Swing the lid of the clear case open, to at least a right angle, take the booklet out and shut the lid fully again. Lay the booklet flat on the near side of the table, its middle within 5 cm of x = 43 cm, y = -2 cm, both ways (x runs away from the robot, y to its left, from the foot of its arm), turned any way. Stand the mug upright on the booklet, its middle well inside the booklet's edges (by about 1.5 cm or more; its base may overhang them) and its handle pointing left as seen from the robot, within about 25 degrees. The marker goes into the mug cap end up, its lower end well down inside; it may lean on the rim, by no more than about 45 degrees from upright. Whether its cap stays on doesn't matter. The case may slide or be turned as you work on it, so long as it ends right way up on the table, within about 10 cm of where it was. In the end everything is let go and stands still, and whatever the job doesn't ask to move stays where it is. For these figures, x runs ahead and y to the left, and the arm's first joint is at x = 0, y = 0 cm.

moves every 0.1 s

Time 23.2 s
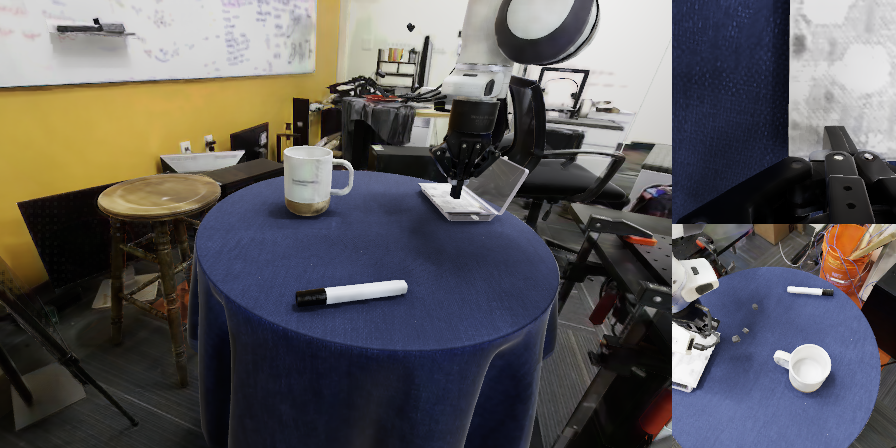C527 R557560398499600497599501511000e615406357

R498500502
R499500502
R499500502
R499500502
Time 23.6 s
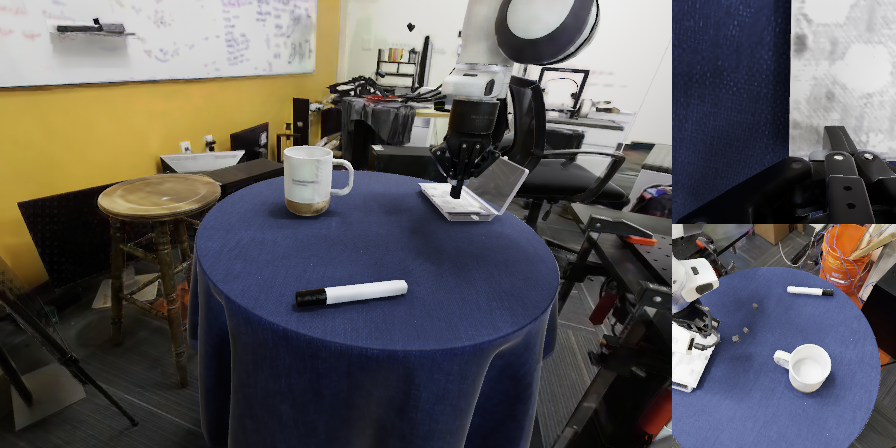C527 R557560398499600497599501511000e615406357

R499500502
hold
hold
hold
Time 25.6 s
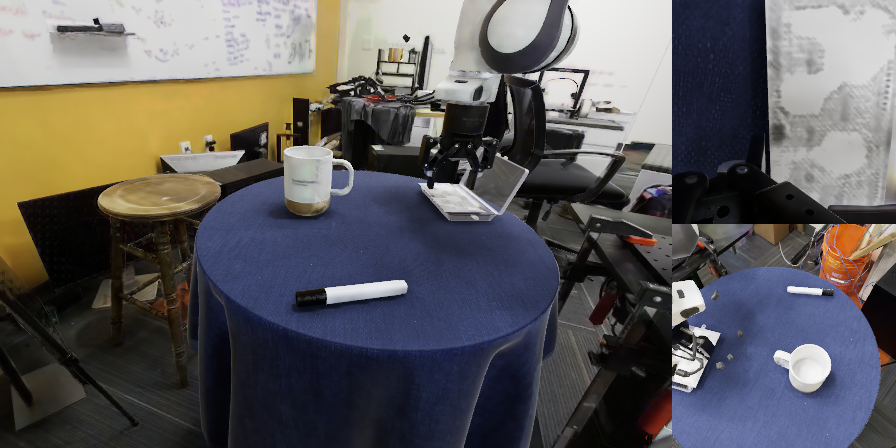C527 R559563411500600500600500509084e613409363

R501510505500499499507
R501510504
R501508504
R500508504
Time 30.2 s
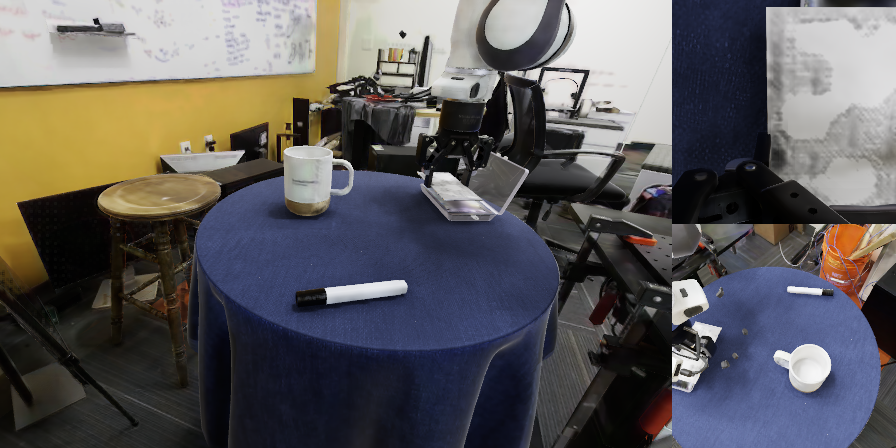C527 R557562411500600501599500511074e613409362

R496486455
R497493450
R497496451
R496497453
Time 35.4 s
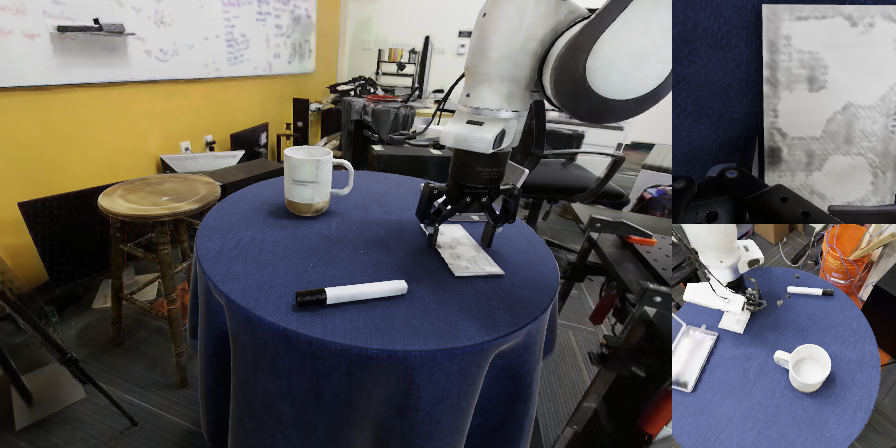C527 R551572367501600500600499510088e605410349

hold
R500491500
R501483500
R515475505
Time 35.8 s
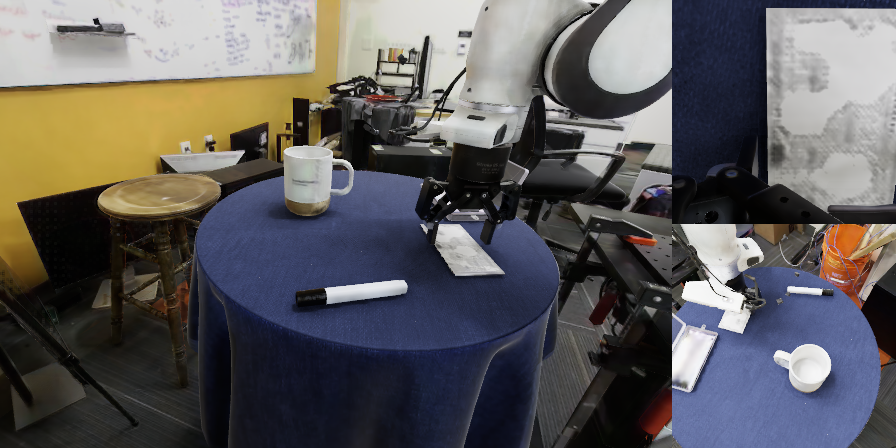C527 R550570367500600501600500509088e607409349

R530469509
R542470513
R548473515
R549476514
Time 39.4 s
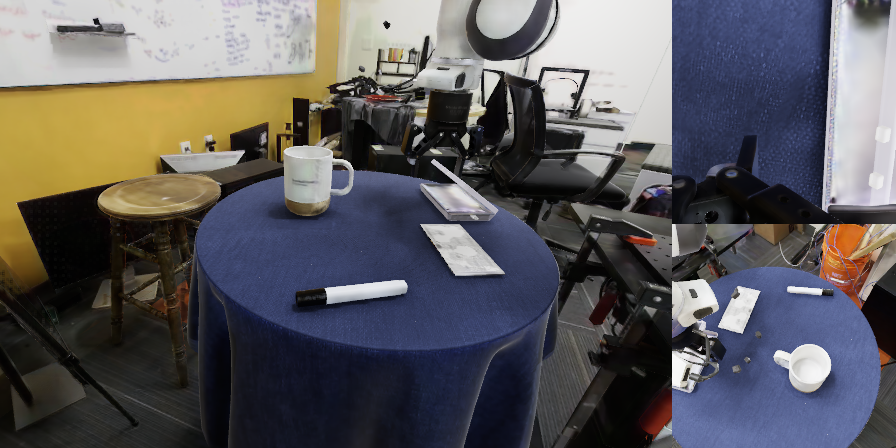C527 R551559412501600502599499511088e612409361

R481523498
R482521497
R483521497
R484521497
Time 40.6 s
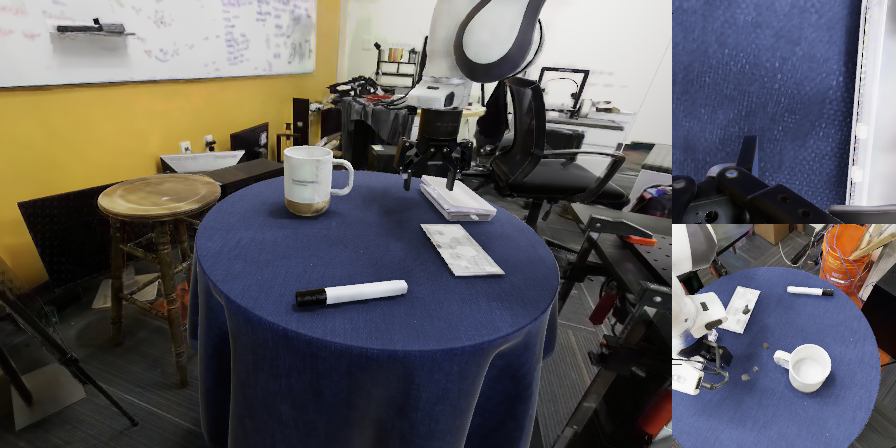C527 R548566412501600502599499510088e607414365

R488510496
R490510497
R493507498
R496504500
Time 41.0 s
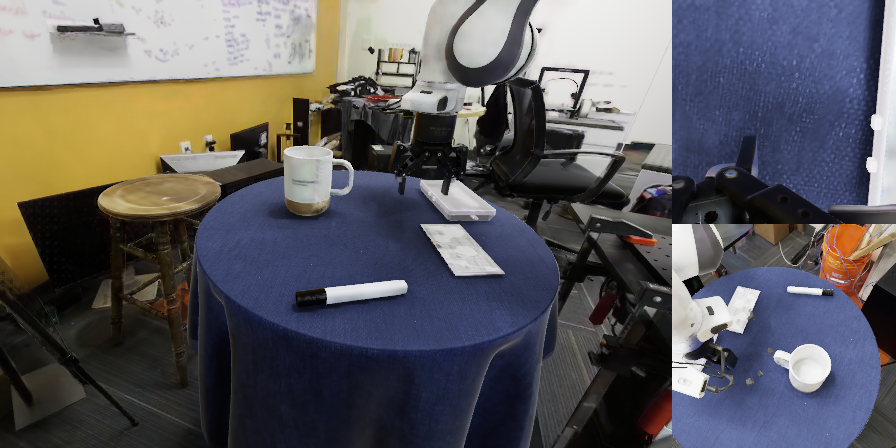C527 R546568412500600500600500508088e605416365

R498502500
R500502500
R501502499
R501502499
R501502499
R501502499
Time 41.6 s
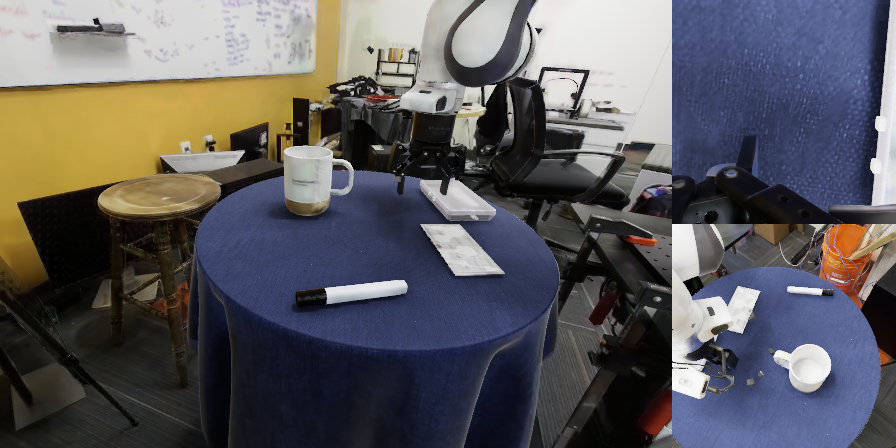C527 R545568412500600500600500508088e605416365

R501502499
R501502499
R501502499
R501502499
R501493499
R500484499
R494464499500503499500
R488444498500507499500
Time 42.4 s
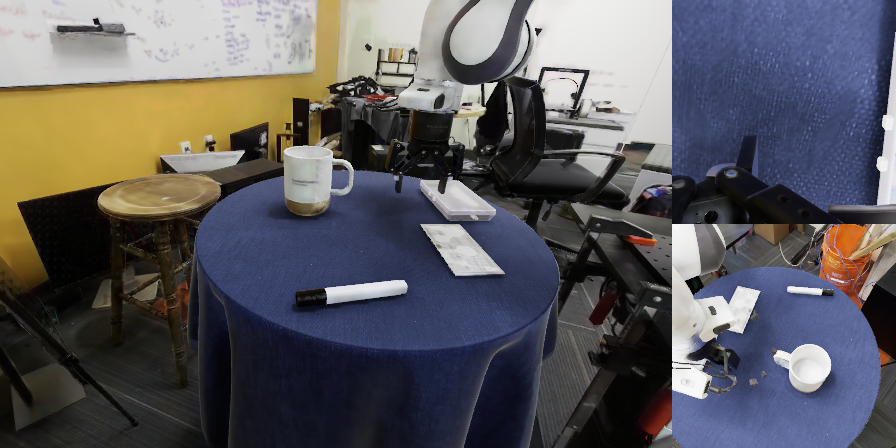C527 R544567412500600500600500509088e605416365

R482421497500513499500
R478406495500517499500
R465414493500521499492
R453428491500524499492
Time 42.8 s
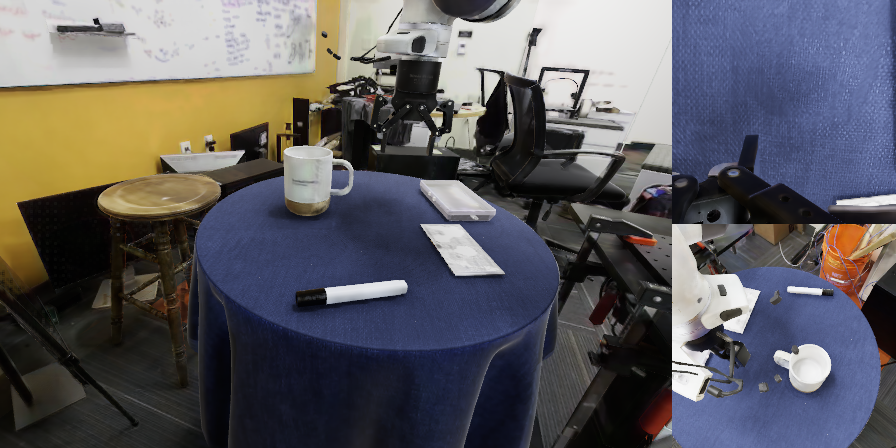C527 R532544410499600500600501494083e610409358

R440455491500525498483
R430478492500526498490
R423494495500526498481
R419503499500526497490
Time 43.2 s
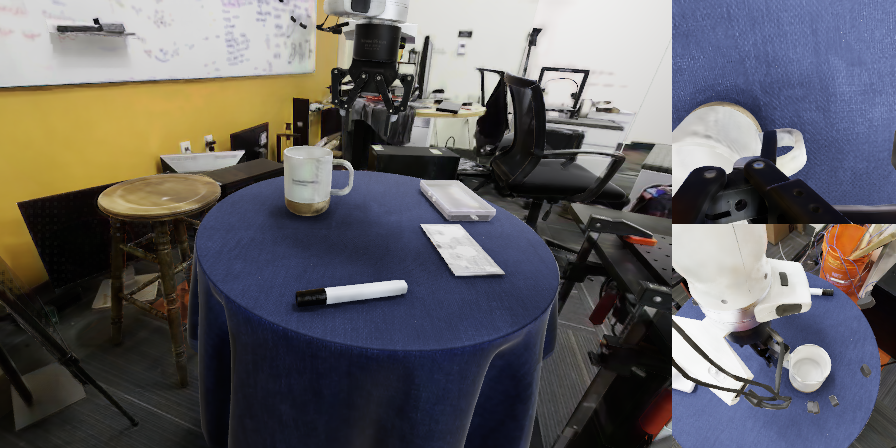C527 R510536404498600500596502472064e604413356

R421505502500525497483
R424503505500523497491
R436501507501520498488
R445500509501517498500
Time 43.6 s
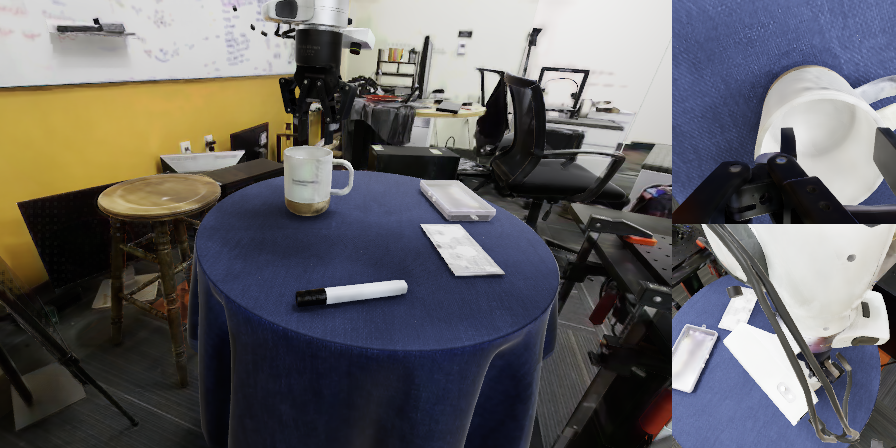C527 R488539401499600499589500454048e590426357

R460500511501512498500
R471500512501508498500
R484497513502506498500
R493493513502505498500
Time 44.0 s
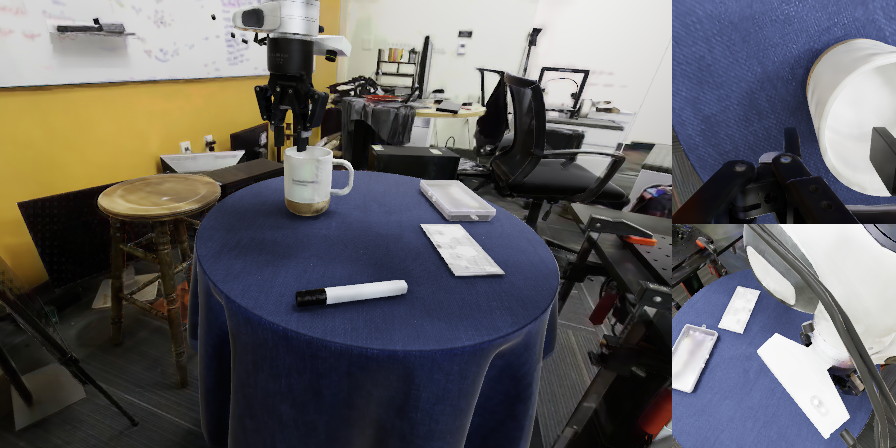C527 R479542400499600499587500450046e584435358

R500489513502505498500
R503487512502505498500
R505486512502505498500
R506487511502504498500
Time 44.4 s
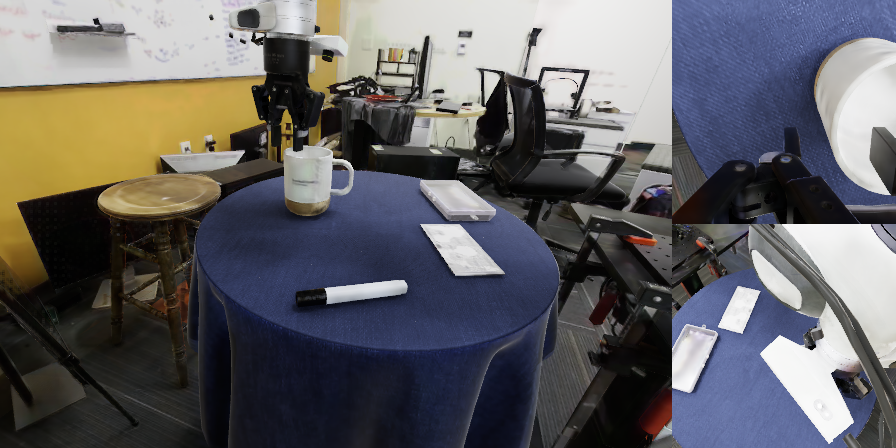C527 R478542401499600499586500448046e583437358

R506489509501503498500
R505492506
R504495503
R503498501
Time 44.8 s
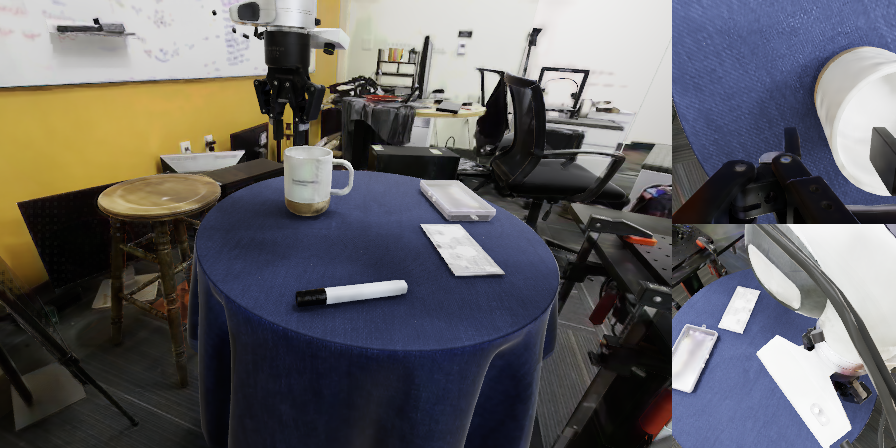C527 R478540403500600499584499446046e583437358

R503499501
R503499501
R503499501
R503499500
R502499500
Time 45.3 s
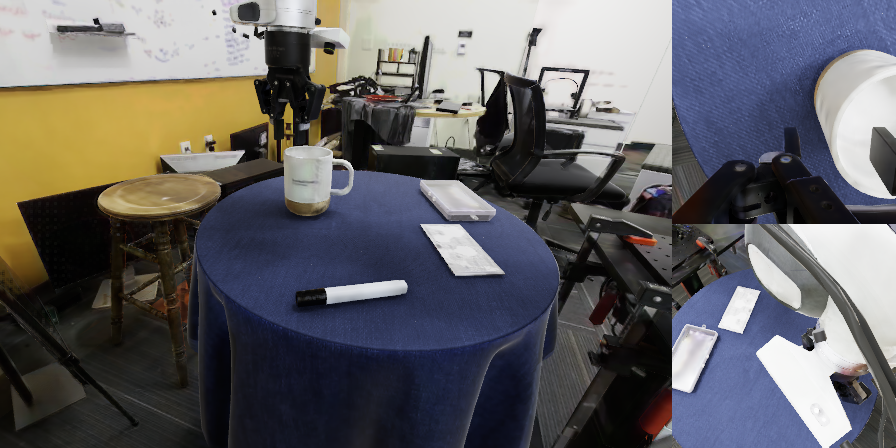C527 R478539403501600500585499447046e583437358

R502499499
R502500499
R502500499
R502500499
hold
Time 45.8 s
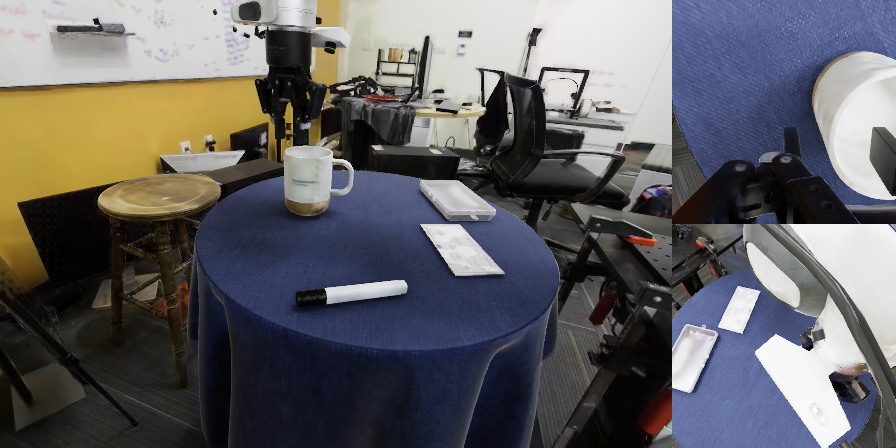C527 R479539403501600500585499447046e583437358

hold
hold
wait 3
R499507499
R499513498
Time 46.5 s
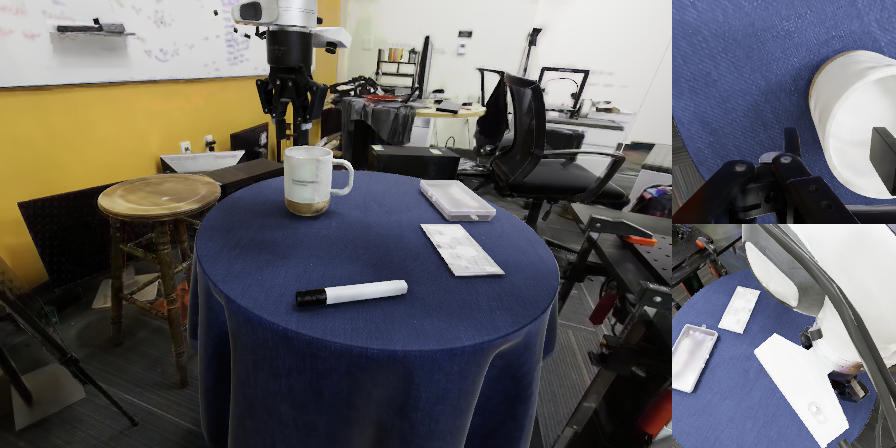C527 R479540403502600499585498447046e584436358

R499513498
R497515500
R496516501
R495516502
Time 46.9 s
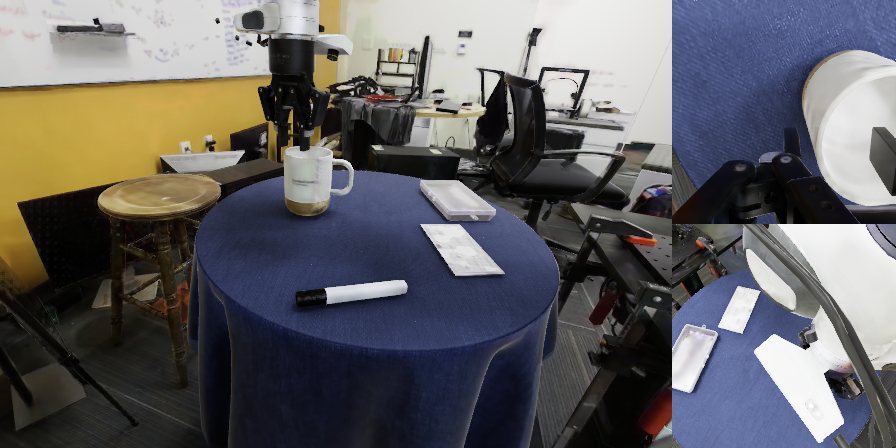C527 R480542402502600499585498447046e584436358

R494517503
R493517503
R493517504
R493517504
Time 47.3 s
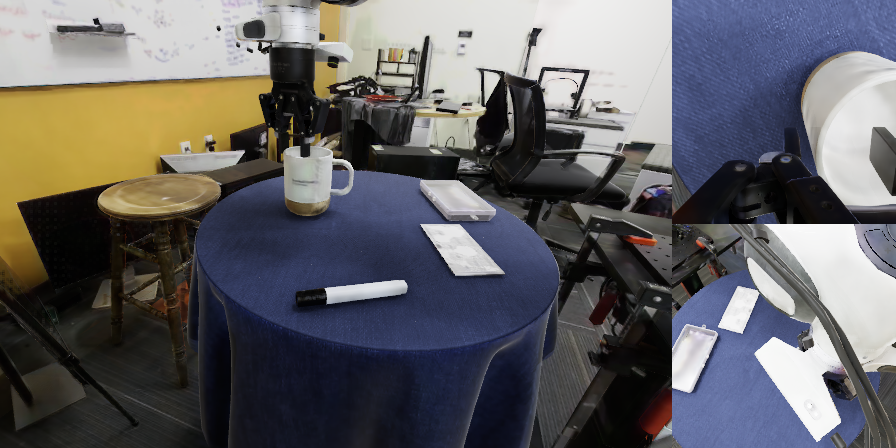C527 R481545401502600499585498447046e583437358

R493515504
R493512504
R493509504
R493508504
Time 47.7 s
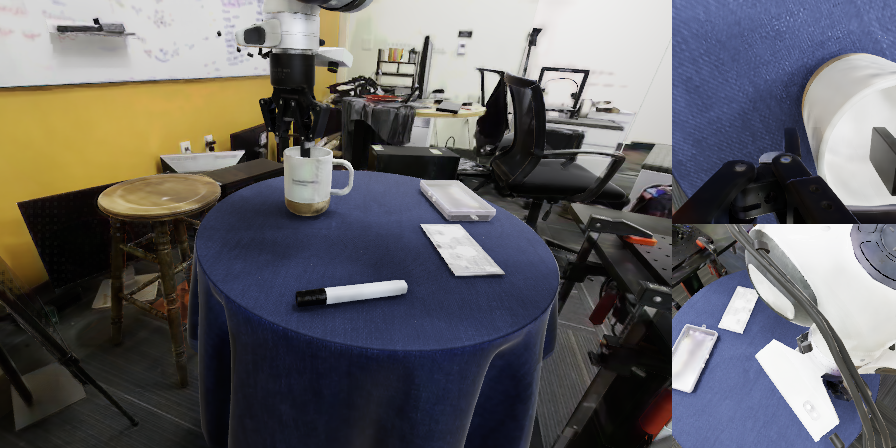C527 R481547402502600499585498447046e583438359

R493507504
R493507503
R494505503
R495502502
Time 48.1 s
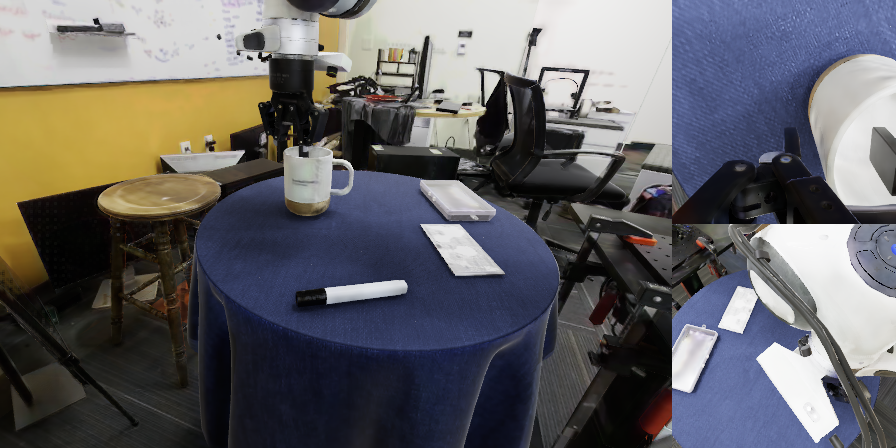C527 R480549402501600500585499447046e582439359

R496500502
R497499501
hold
hold
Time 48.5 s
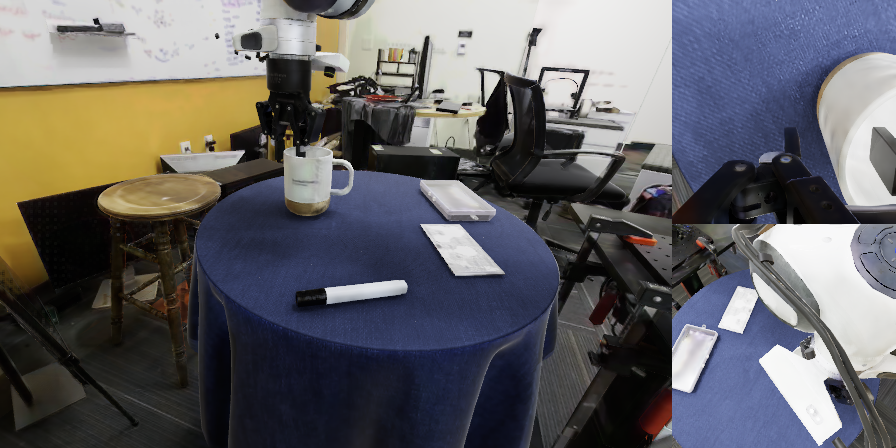C527 R479549403500600500585500447046e582440359

hold
R502500499
R502500499
R502499499
R502499499
R502499499
R502499499
R502499500
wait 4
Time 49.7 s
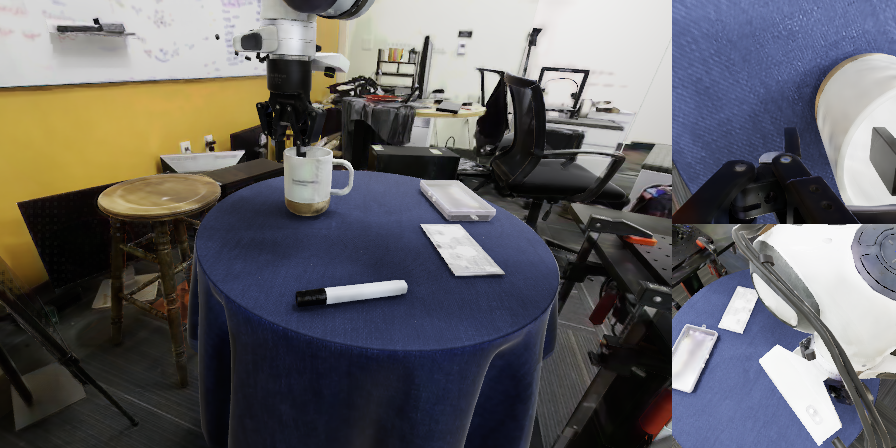C527 R479549402501600500585499447046e582440359

R500499500500500500460
R500499500500500500460
R500499500500500500460
R500499500500500500466
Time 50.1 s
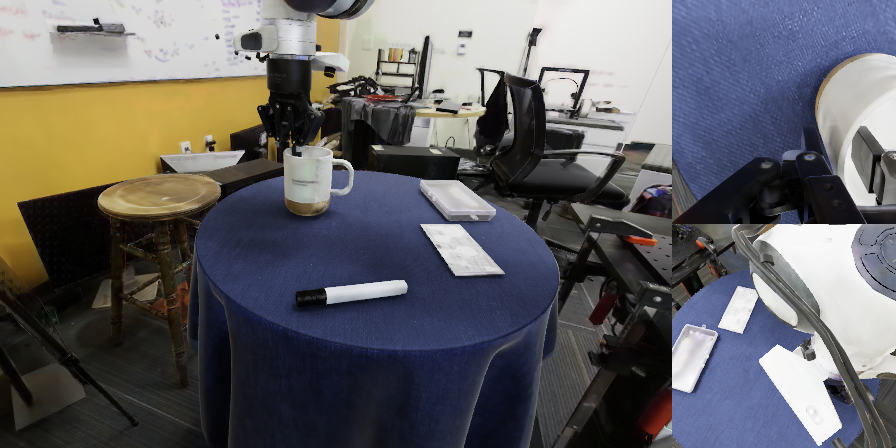C527 R479549403501600500585499447020e582440359

R501500500500500500475
R501500500500500500484
R501500500500500500494
R501500500500500500494
R501500500500500500494
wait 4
R500492500
R500483500
R506472497500504500494
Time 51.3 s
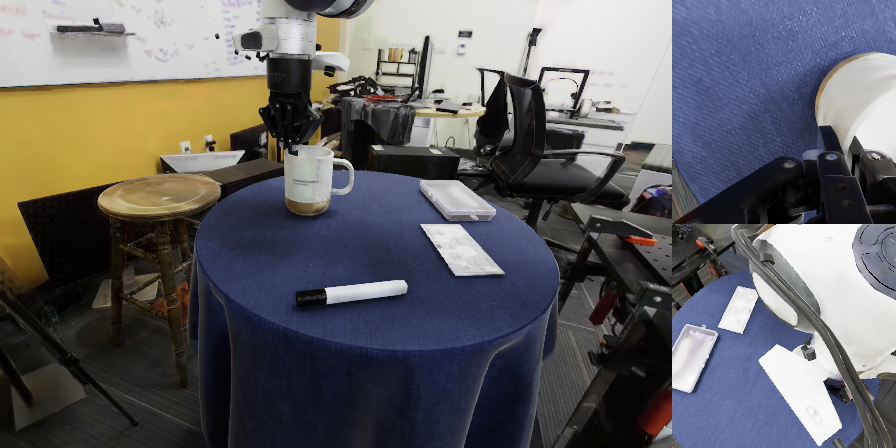C527 R479548403501600500584499446006e582439359

R511461495500507500494
R527465488501518500494
R543473482501526500494
R556483477501533500494
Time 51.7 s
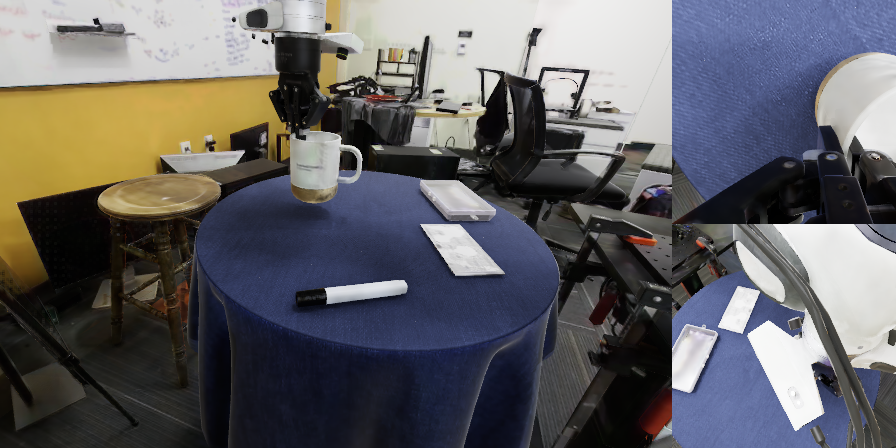C527 R485541401502600500573499432006e586432357

R562489473501537501494
R565491470500539501494
R566491468500540502494
R566489468499541503494
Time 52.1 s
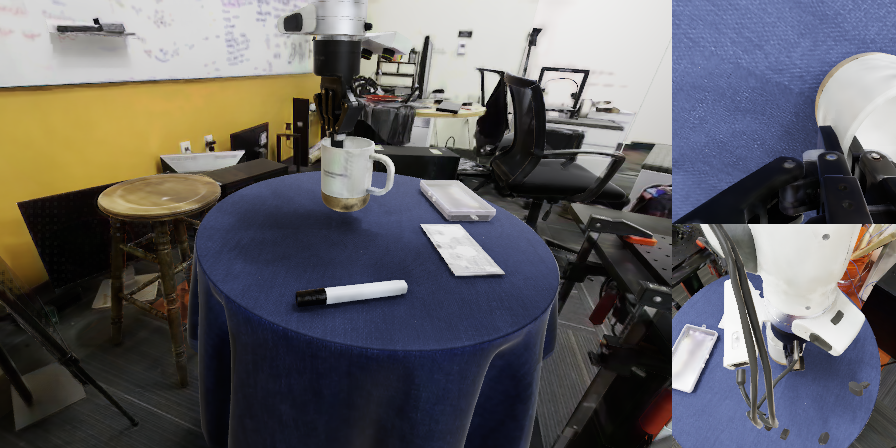C527 R502541396504600501543499410006e595419351

R565489468500541504494
R564488468500541504494
R562488468500541505494
R561488468499541505494
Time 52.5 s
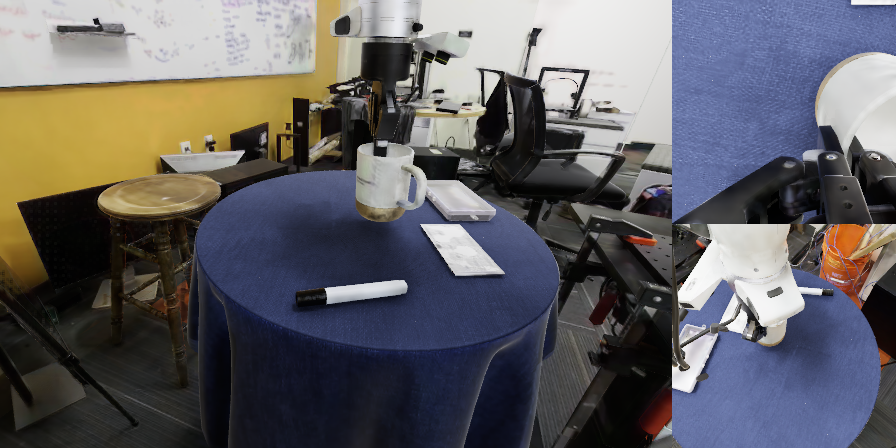C527 R520541389505600501503501400006e606409346

R560488469499541505494
R559488470500542505494
R558487471500541505494
R557487471501540505494
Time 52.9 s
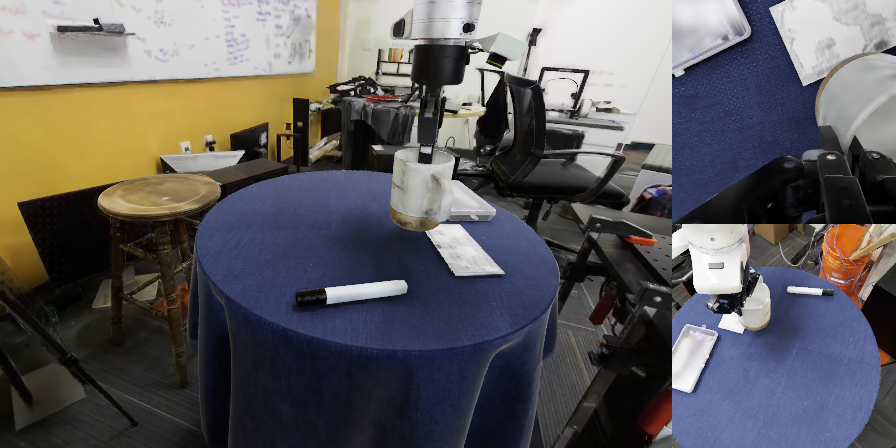C527 R538541382504600500462502407006e618401343

R557487473501539504494
R551488475501536504494
R545489478501532505494
R531496483501524505494
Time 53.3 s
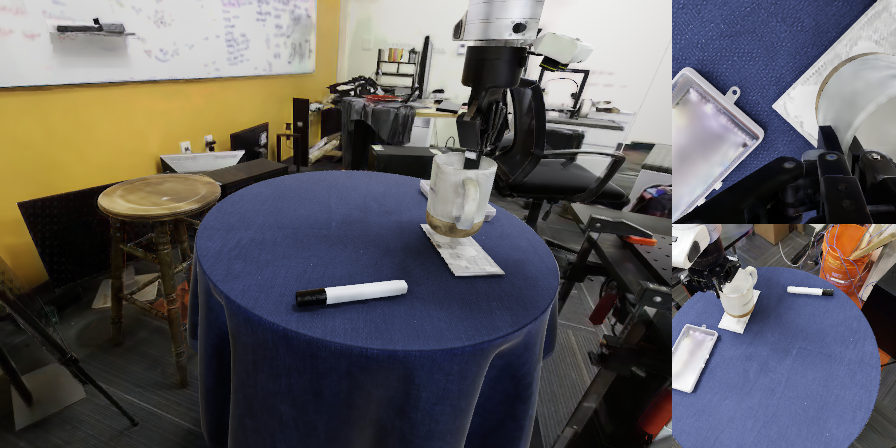C527 R553541376505600500435503424006e630397341

R520504487500518505494
R509509493500511505494
R501512498501506504494
R496511501501504504494
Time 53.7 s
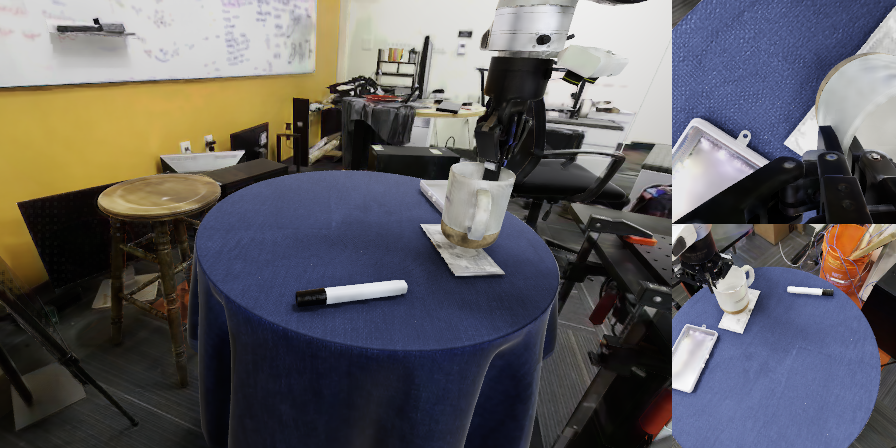C527 R560544373503600500425502433006e634396341

R493512503500503503494
R491508503500502503494
R490505503500502503494
R490502503500501503494
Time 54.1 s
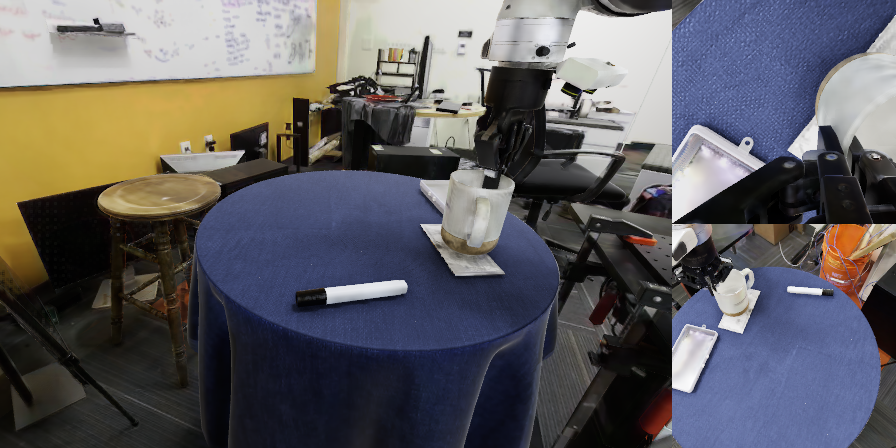C527 R561547373503600500425502434006e631396341

R490500502500501503494
R490500502500501503494
R490500502500501503494
R491500502
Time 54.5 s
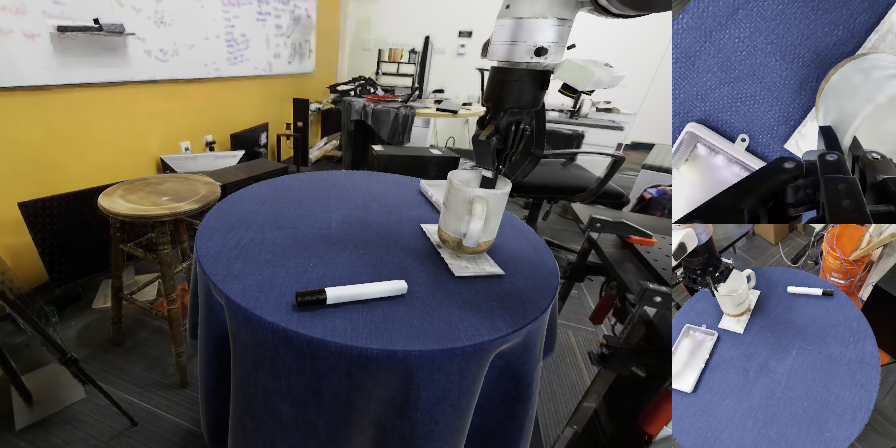C527 R559547373501600500424501435006e631397341

R494500502
R496499502
R497499502
R499499502
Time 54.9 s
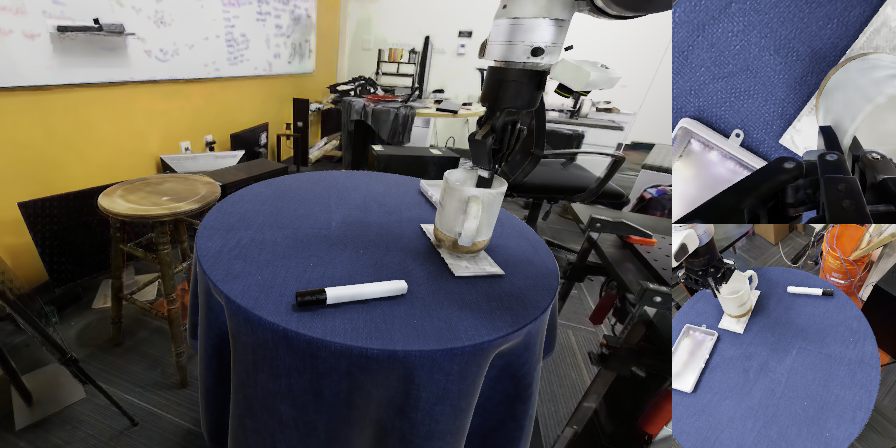C527 R558547373500600500424500435006e630397341

hold
hold
hold
hold
hold
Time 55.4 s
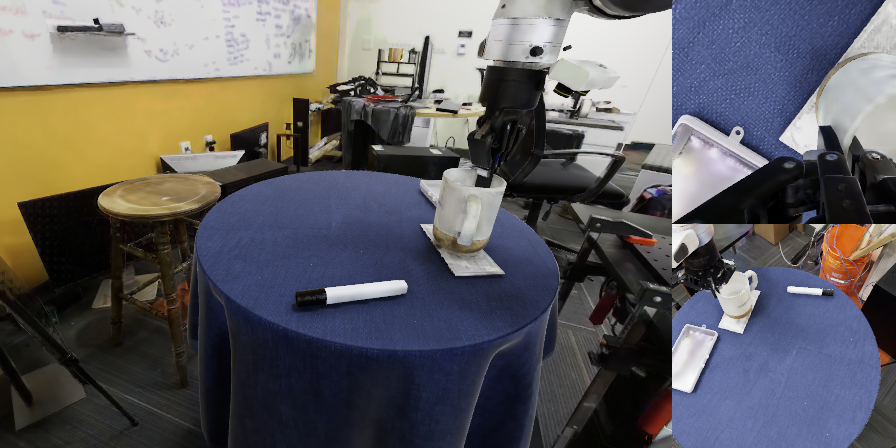C527 R558547373500600500424500435006e630397341

R500500499500500500540
R500500499500500500540
R501500499500500500538
R502501498499500499529
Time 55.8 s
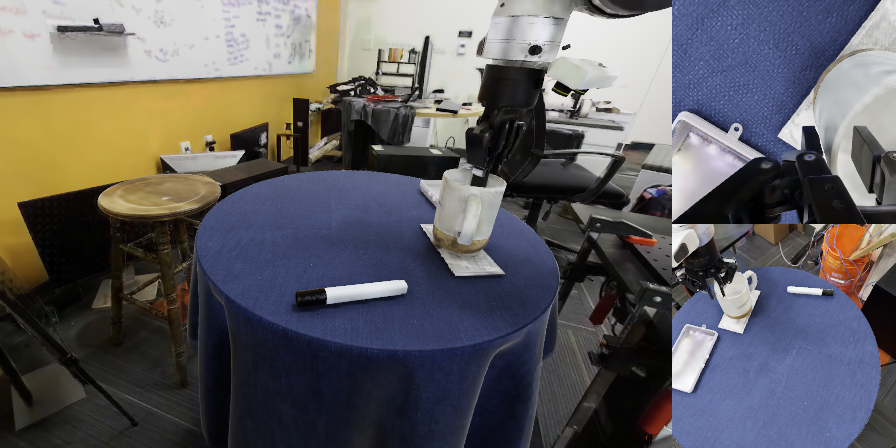C527 R557547374500600501424500435030e630397341

R503501498499500499521
R503501498499500499512
R503501498
R503501498
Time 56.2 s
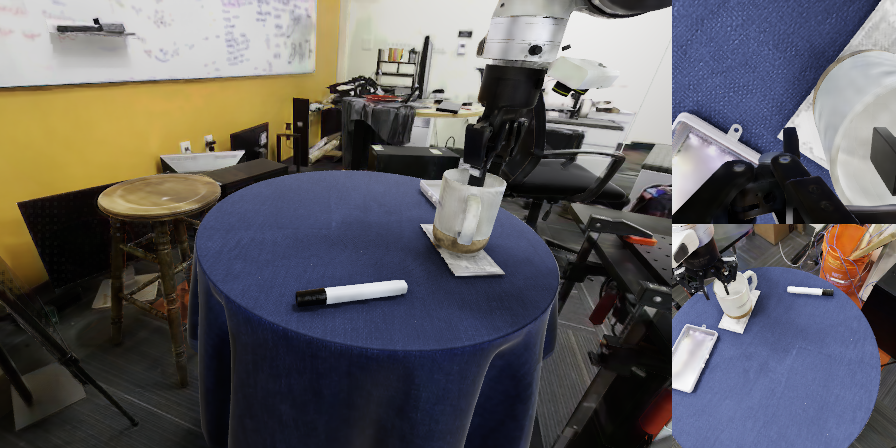C527 R557547374500600500424500435046e630397341

R502501498
R502501499
hold
hold
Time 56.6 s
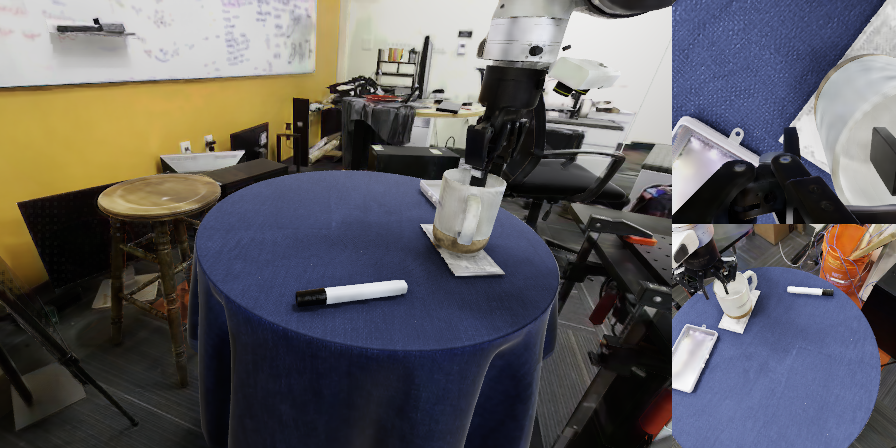C527 R558547373501600500424500435046e630397341

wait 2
R500492500
R500484500
R498468499
R497453500
R484457491501492498500
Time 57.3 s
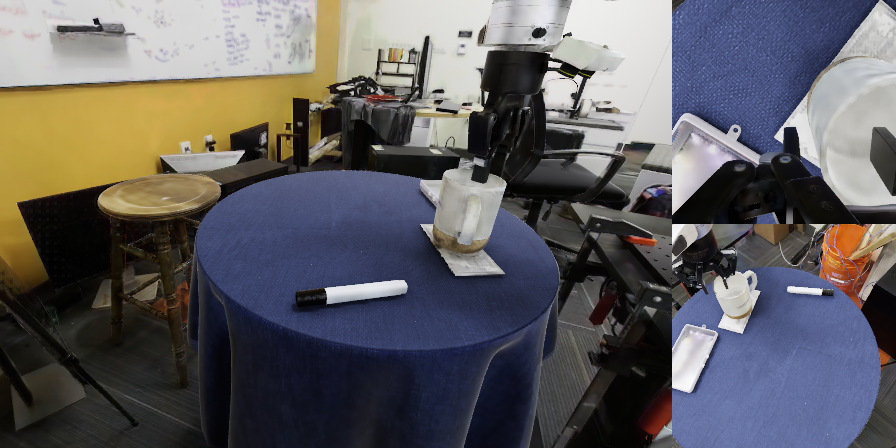C527 R557541372502600498425500434046e634396341

R472466482500485495500
R458486472500478492500
R447503467499472489500
R440516465498469487500
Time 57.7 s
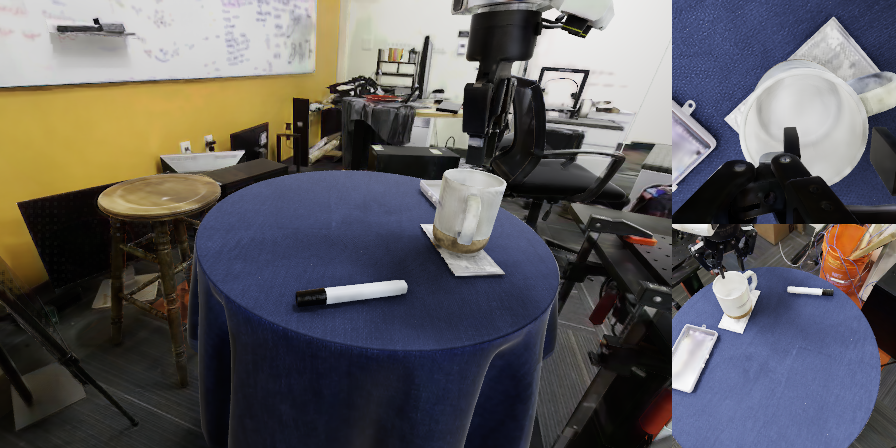C527 R547533361508600497442502418046e633396339

R435524466498468486500
R432528468498468486500
R431529468497468486500
R430528468497468486500
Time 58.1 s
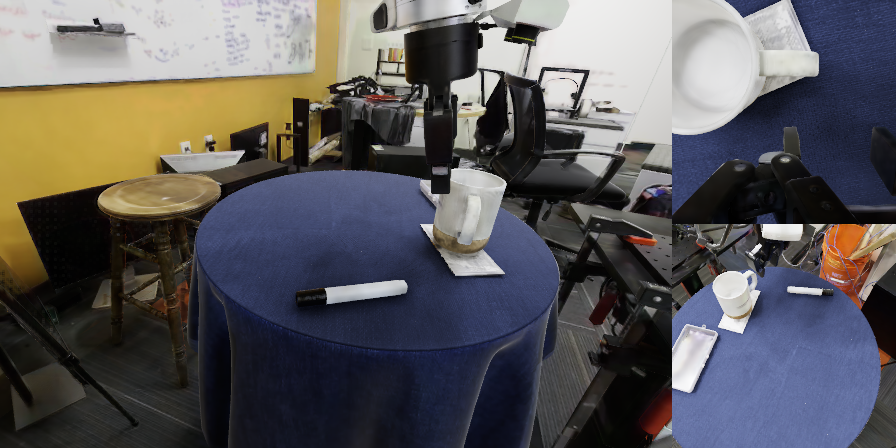C527 R531539348522598499474505404046e612404335

R430526469497468486500
R430526469497469486500
R430526471498469487500
R436531478500472489500
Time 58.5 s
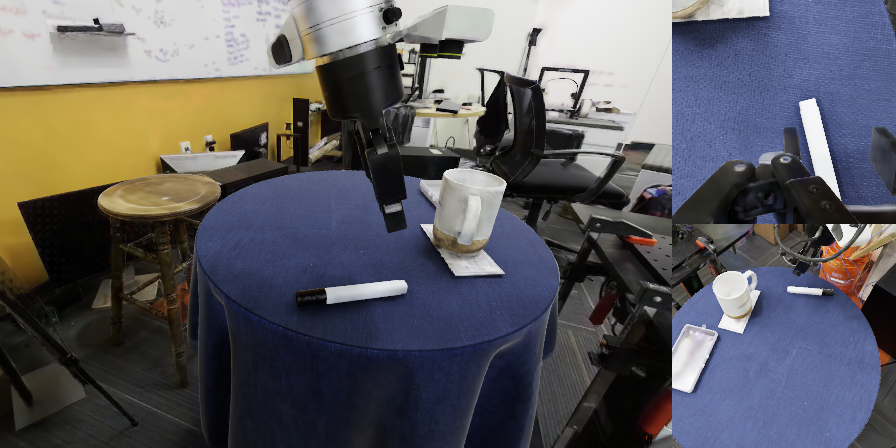C527 R516544335533594501502500400046e595415331

R442537485501475490500
R458543497503483493500
R470546506504490496500
R480539513505495498500
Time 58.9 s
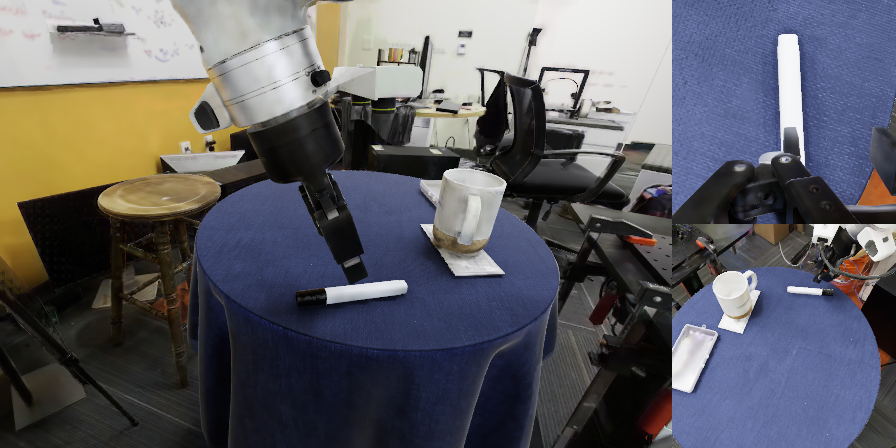C527 R505556327540591506523496403046e582432328

R486530516505497500500
R488516516505498501500
R489507515505499501500
R489502515505499502500
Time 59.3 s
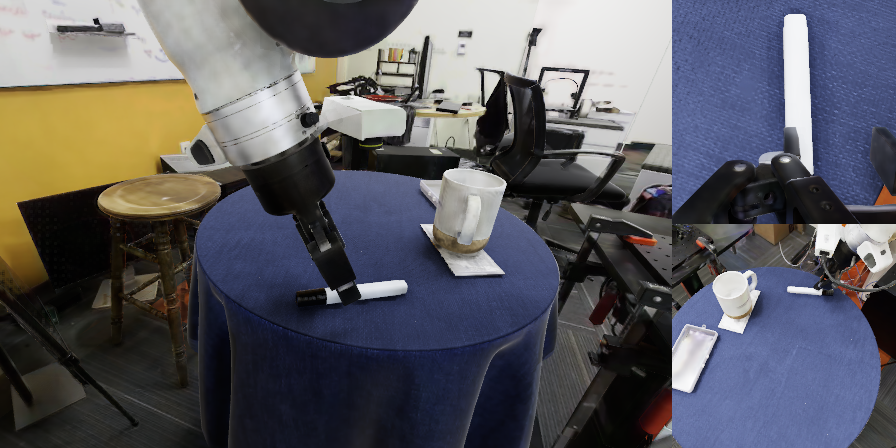C527 R504562327541591506524496403046e579437327

R491501515505499502500
R492501515505499501500
R493501515505499501500
R494502513504500501500
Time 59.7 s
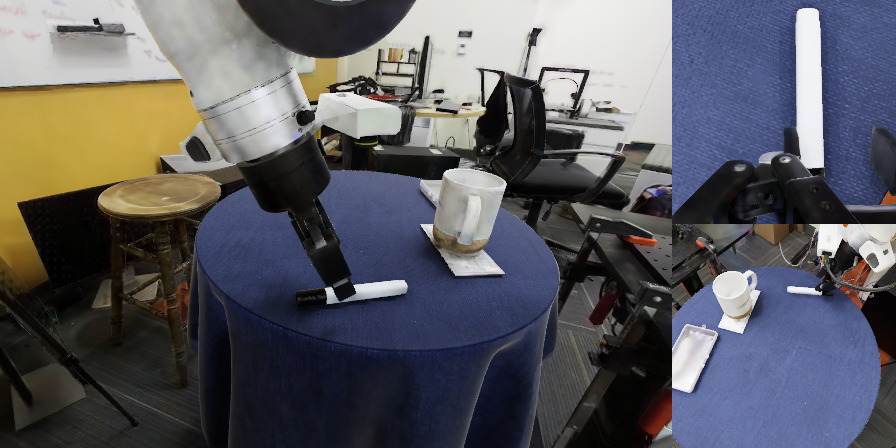C527 R503561329540591509526498403046e578438327

R496502509
R498502505
hold
hold
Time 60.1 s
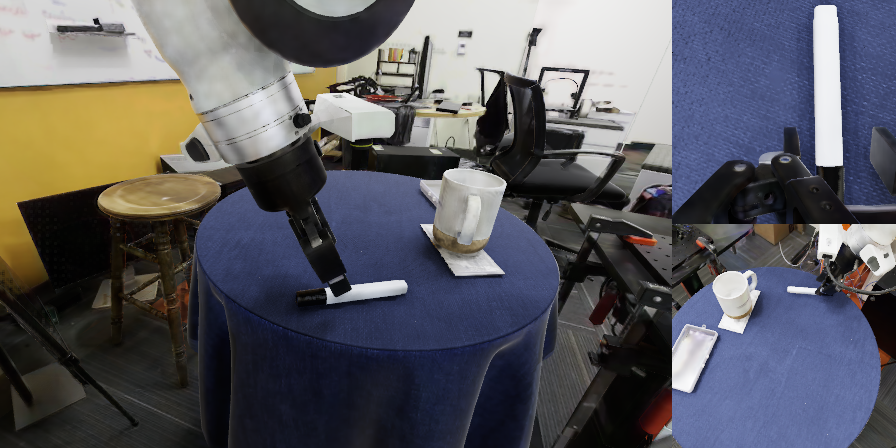C527 R502562331540591510525500403046e578439328

R500499498
R501499498
R501499498
R501499498
R501499498
R501499498
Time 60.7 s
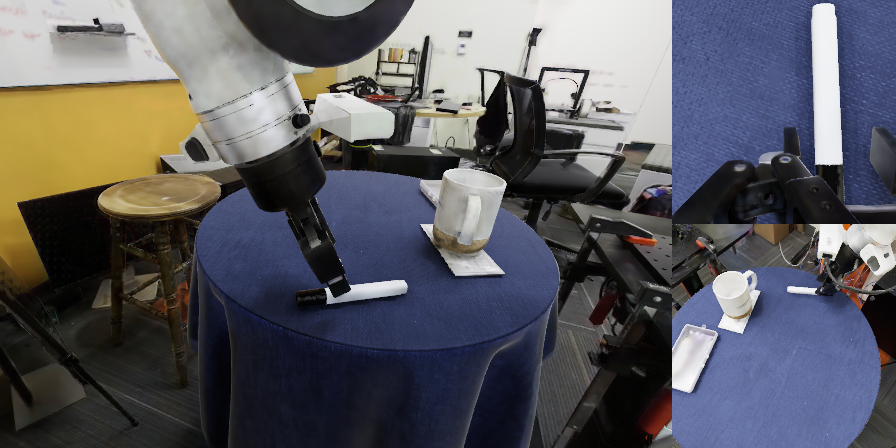C527 R502562331540591510524500403046e578439328

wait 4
R502504501
R502509501
R502509501
R502512501
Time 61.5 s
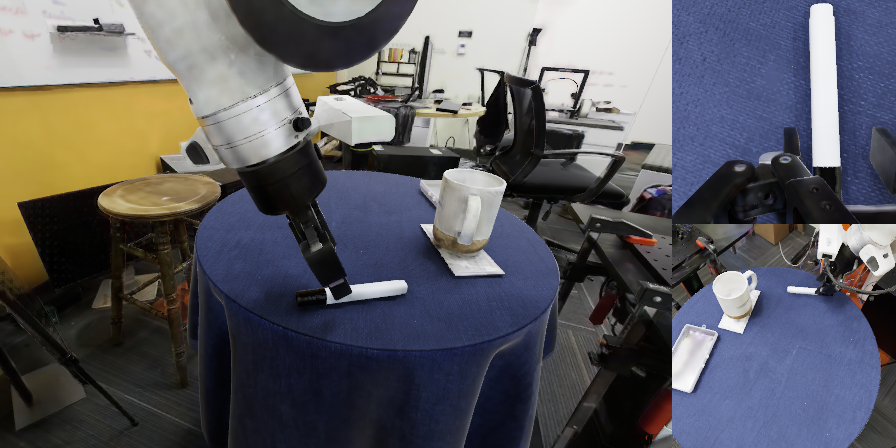C527 R502563331541591510524500403046e578439328

R501513501
R500514501
R498513501
R498513501
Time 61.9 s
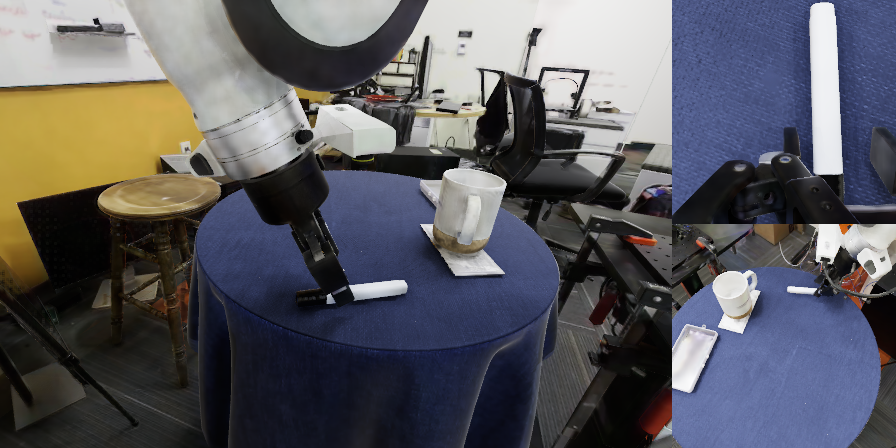C527 R503565331541590510524500403046e577440328

R497514501
R497513501
R497510501
R496508501
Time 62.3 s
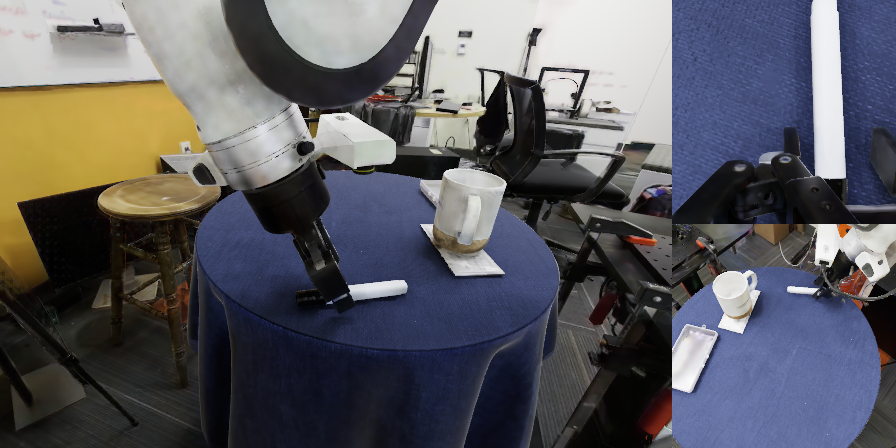C527 R503567331541590510524500403046e577441328

R496506501
R496505501
R496505501
R497504501
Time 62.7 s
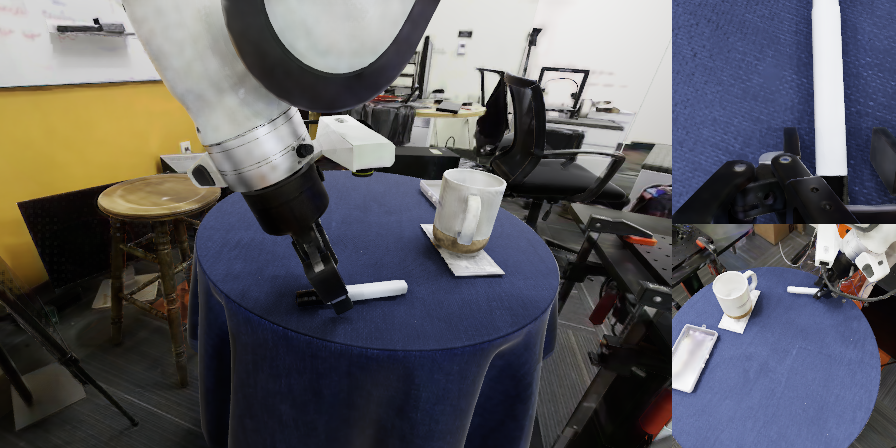C527 R503568331541591510525500403046e576442328

R498503501
R498502501
hold
hold
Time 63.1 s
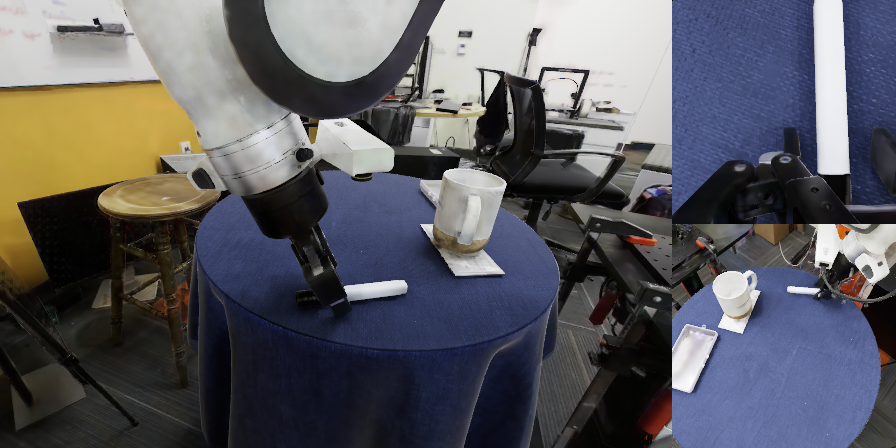C527 R502569331540591510525500403046e576442328

hold
hold
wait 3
R501500500500500500460
R501500500500499500460
